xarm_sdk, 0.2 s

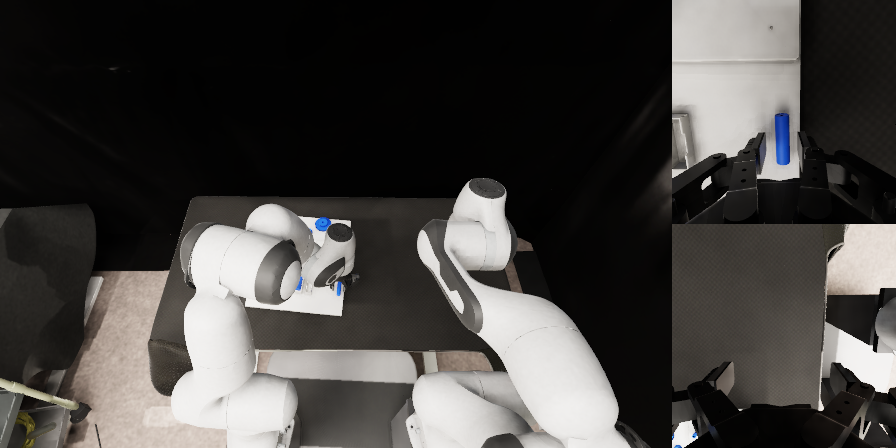R 320 -251 308, -3 1 -100, -100 1 3, 85. L 408 31 34, 0 0 -100, -9 -100 0, 30. Camera -154 41 1202, 57 0 -82, 0 -100 0
right.set_servo_cartesian([320.2, -251.5, 308.2, 178.3, 0.3, -90.8])
right.set_gripper_position(849)
left.set_servo_cartesian([407.9, 30.5, 33.5, -179.8, 0.1, -5.3])
left.set_gripper_position(297)

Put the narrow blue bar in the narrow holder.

left.set_servo_cartesian([408.9, 29.7, 30.3, -179.9, 0.1, -5.2])
left.set_gripper_position(299)
